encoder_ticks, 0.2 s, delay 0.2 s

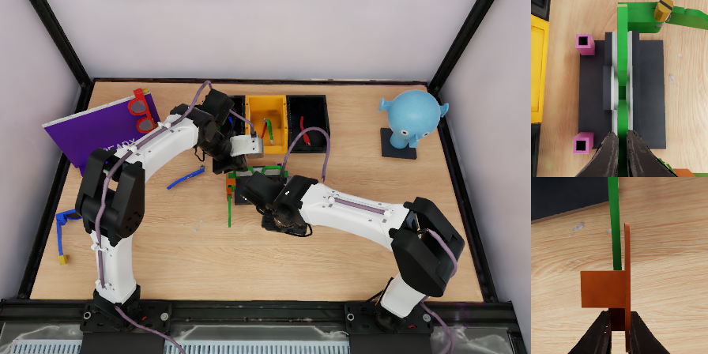R joints 56 95 66 -52 13 64, 212 -61 93, 28 -1 -96, -15 -99 -3, 11. L joints -26 114 89 -49 27 56, 356 41 112, 3 -50 -86, -100 -5 0, 7. Camera -164 -6 964, 50 -1 -87, 0 -100 1
2687,3125,2794,1452,2201,2776,11,1754,3341,3062,1486,2350,2686,7

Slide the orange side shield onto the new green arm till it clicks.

2621,3119,2771,1503,2181,2610,0,1754,3363,3045,1466,2324,2685,2
